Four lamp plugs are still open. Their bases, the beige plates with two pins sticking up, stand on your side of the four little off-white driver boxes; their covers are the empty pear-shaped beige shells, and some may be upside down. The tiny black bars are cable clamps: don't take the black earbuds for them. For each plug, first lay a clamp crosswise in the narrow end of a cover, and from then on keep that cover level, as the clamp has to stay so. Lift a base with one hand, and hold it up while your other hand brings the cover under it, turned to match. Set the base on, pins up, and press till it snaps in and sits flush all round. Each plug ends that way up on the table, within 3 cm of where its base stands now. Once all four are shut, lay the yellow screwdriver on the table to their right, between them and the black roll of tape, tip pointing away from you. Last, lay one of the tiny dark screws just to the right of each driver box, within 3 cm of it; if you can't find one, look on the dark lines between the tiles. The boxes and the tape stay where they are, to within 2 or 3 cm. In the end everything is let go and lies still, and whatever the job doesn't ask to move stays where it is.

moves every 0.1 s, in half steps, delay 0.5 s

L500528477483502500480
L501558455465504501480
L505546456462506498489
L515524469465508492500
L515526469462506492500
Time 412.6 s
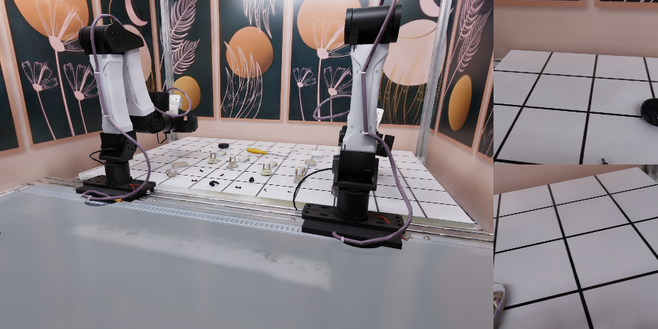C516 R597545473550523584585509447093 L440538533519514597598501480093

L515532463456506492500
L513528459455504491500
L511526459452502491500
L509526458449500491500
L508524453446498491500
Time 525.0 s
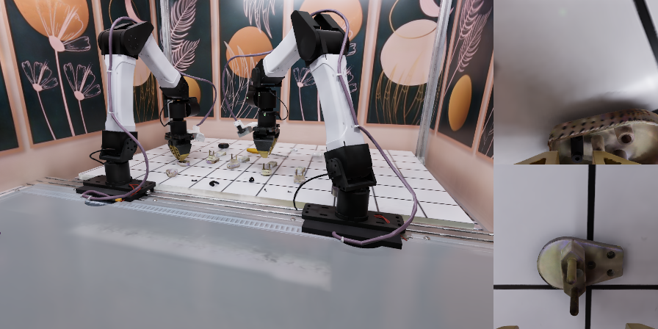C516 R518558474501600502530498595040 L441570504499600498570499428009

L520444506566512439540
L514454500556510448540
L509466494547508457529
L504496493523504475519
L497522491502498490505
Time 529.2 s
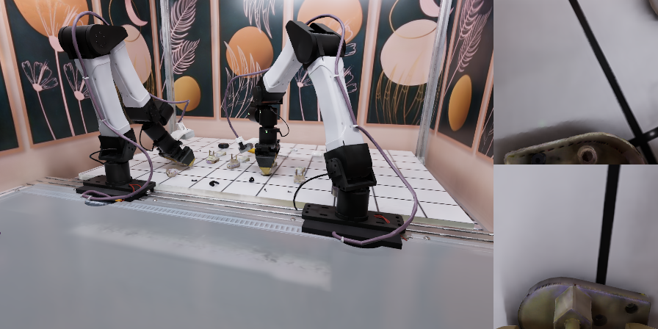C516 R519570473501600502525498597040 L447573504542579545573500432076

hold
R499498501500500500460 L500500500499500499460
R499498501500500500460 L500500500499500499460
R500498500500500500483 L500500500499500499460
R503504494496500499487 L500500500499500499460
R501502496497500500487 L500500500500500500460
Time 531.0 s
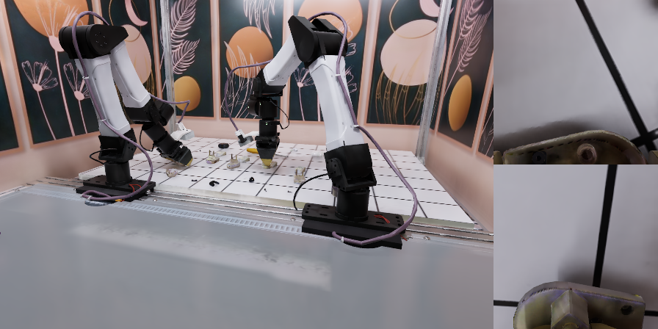C516 R519565473502600500523499597013 L446573504541579545574500432054

R518356463513454504490
R515378472507460502490 L499476499
R510402476500464500490 L496454499
R509418483500472500490 L496442504504498499490
R507436490500480500490 L500440514507496499490
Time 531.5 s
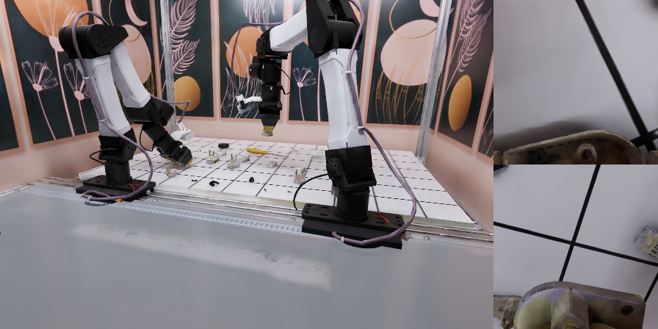C516 R519535472497599511498489599013 L446573504541579545574500432054

R503452494501486501490 L521452505507498499490
R499456501507492504490 L543458495506498500490
R501480499503496500490 L579468487506506500490
R506500500500500497490 L603474486506510497490
R507508499 L616480479506516497490
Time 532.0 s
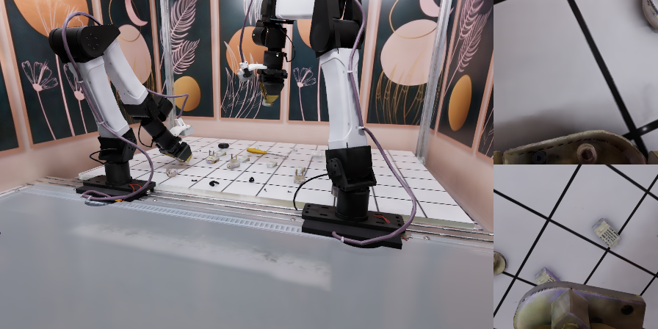C516 R519515472492598518476481595013 L446569504542579546573501432054

R507504499 L622480474507520493490
R507500496 L629472472510526493490
R507500496 L636468468510530490490
R507500496 L642468465510530490490
R507500496 L643472461509530492490
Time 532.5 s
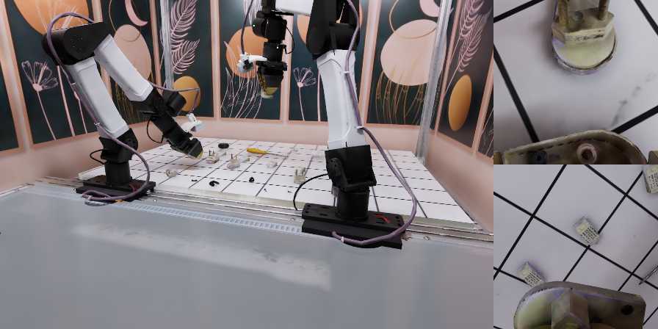C516 R518509475491597521470477593013 L460566498546578541566500425054

R506498497 L645478457509528492490
R506494500 L648480457510526490490
R506492500 L642492471507522490490
R504492501 L636502488507520490490
R503492500 L616502510506506492490
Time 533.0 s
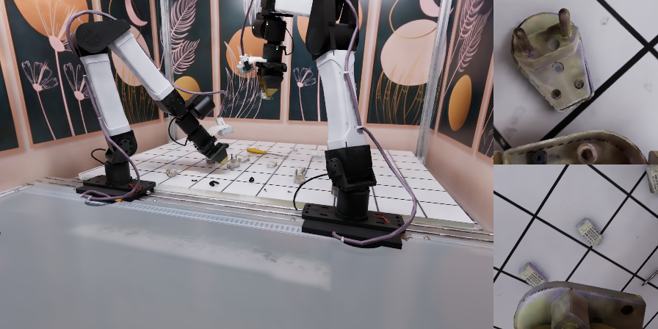C516 R518510475491597520470478593013 L482567486554579528548499412054

R503492500 L602496516507498493490
R503492500 L576492512506496494490
R503492500 L556492509506496497490
R501492501 L527508505501498501490
R500496500 L507524499501500504490
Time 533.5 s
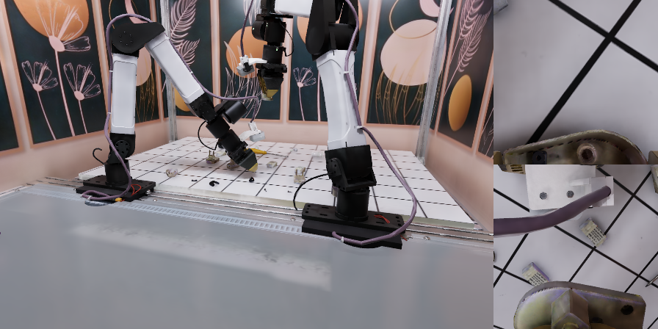C516 R518511474491598519470479593013 L508569476559579516528499404054

R499498501 L501520499
L504512499
L506504500
L506504500
L506504500
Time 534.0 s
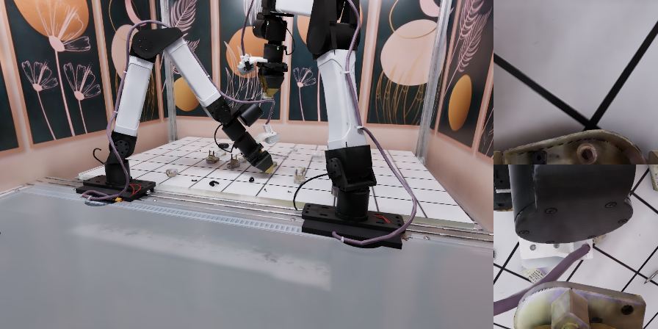C516 R519510474491598520471478593013 L521571476560579516527499404054

L506504500
L507502502
L504500501
L503502503
hold
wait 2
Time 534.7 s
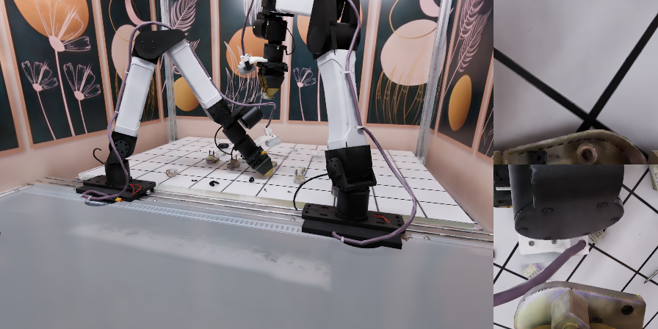C516 R519510474491598520471478593013 L521573476559579515527499404054

hold
hold
L500500500499500501524
L500500500499500501524
L499500499499500501521
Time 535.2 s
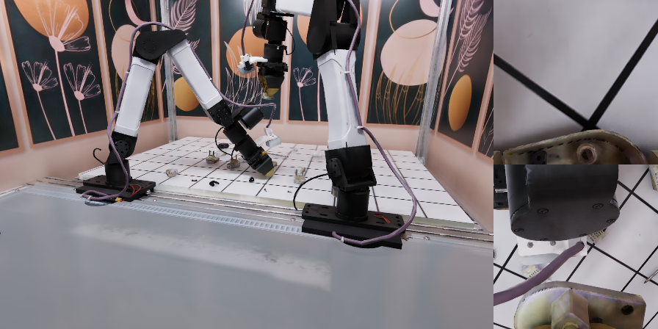C516 R519510474491598520471478593013 L521573476559579516527499404054

hold
hold
hold
L463470494500502500500
L431438489500504497500
L413434482499502499500
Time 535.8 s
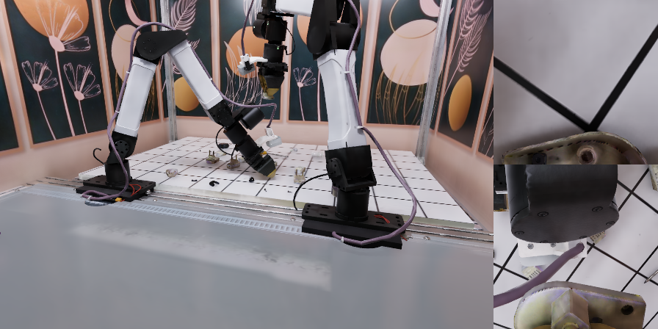C516 R519510474491598520471478593013 L522573476559579516527500404077

L418436479
L424452479500502500500
L416468473497502506500
L401466470497502506500
L393462467
R494496508511502506490 L385474464
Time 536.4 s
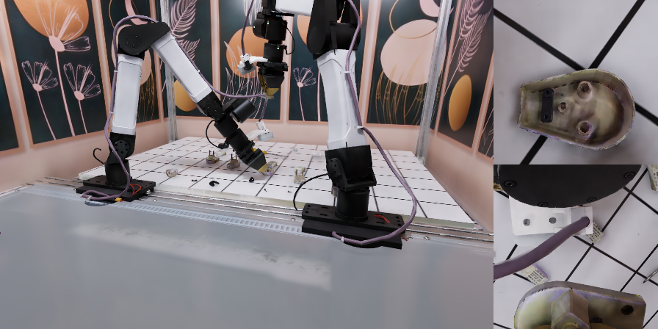C516 R519509474491597521471478593013 L514568474558580516527500404077

R488492517524502510490 L382488461497504503500
R488522517520504509490 L385504462494504506460
R490546521513506507490 L389512460496504507460
R487608527496506499490 L406512463496504504473
R485656531485506493490 L418512468497504503493
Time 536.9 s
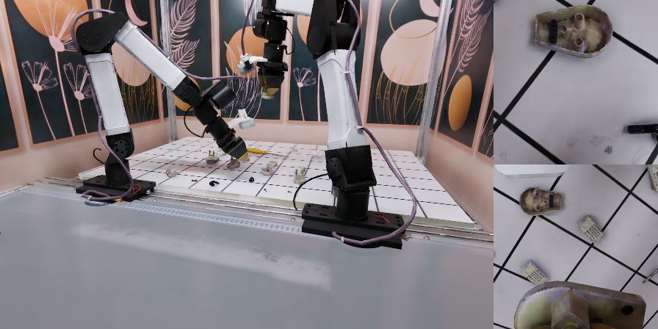C516 R519509474491597521471478593013 L500558470559579517527500404077

R490672524480504491490 L442510478497504500500
R490674521478504491490 L461508485499502499500
R494664514482504493490 L486510491
R496656507483504494490 L504510496
R499636499486502494490 L509510497
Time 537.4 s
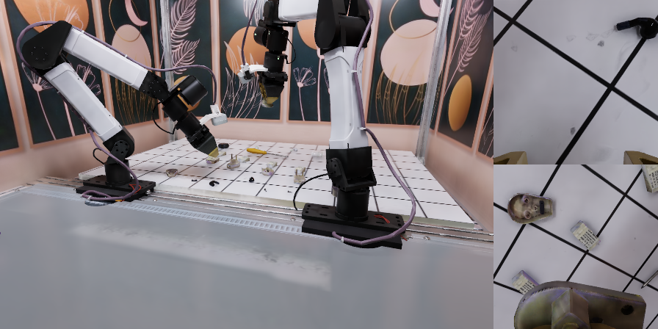C516 R518518475490597524473474593013 L479554463559579517527501404033

R500620494487502496490 L508504500
R503594492490500496490 L510496502500500494500
R506576486490498496490 L511488503502500490500
R509554486487498496490 L511488503502500490500
R513542485486498494490 L513488502502500490500
